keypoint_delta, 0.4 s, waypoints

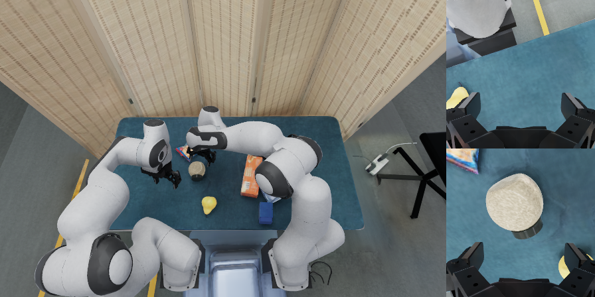R -146 1097 540, -23 92 -31, 93 12 -34, 85. L -277 999 383, -4 93 -36, -95 8 32, 85. Camera 1242, -2 87 49, 100 2 0

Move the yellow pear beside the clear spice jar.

R479515412524518576544514617 L426533507509501485517501515
